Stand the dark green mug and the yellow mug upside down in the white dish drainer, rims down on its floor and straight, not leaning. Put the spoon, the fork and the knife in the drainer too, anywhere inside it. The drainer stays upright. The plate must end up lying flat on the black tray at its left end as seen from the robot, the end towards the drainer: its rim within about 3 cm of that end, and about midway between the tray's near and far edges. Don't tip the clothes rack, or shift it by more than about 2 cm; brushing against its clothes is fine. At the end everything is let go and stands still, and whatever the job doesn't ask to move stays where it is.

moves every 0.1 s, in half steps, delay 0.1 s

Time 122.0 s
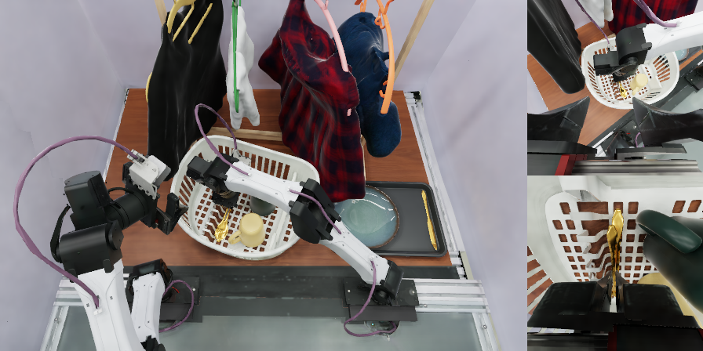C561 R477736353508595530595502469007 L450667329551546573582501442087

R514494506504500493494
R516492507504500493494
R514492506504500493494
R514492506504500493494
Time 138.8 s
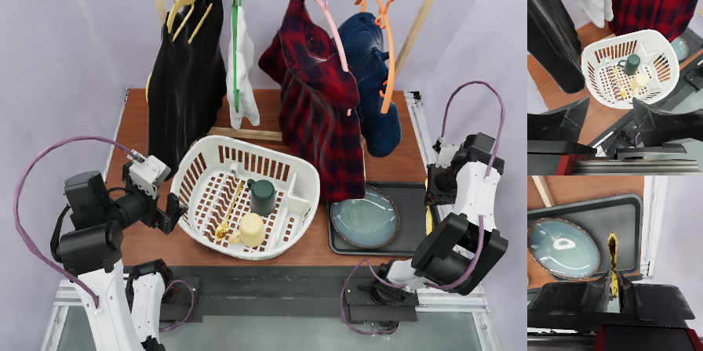C561 R619708345507596529599497487014 L450667329551546573582501442087

R389380436518520510490
R392378439521518510490
R390376438523514508490
R389384430524508510490
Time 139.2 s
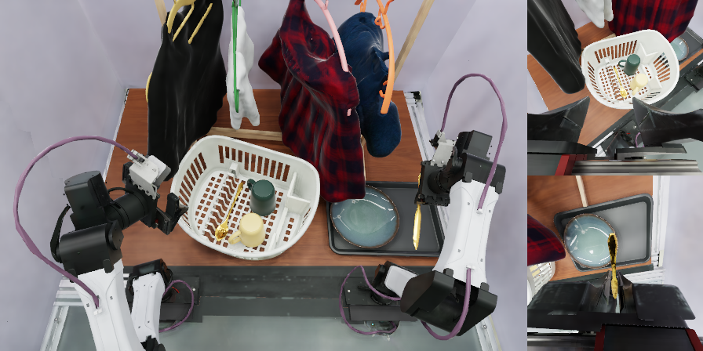C561 R603690339506591540598501483014 L450667329551546573582501442087

R389390428523504508490
R399416432520500508490
R412438439517496508490
R426454447514496508490
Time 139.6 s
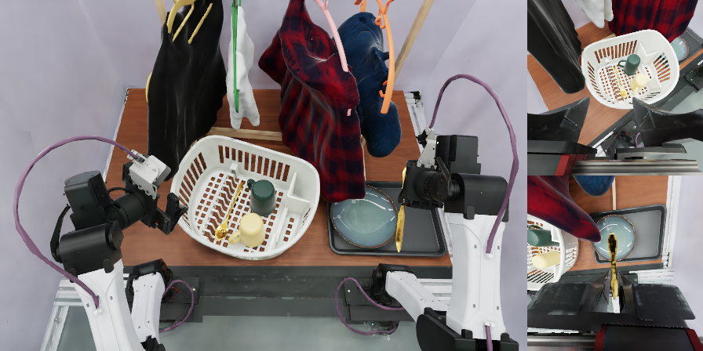C561 R584674331499585553600506492014 L450667329551546573582501442087

R430464463513500507490
R428470480513504507490
R431474491514508508490
R434480505511514508490
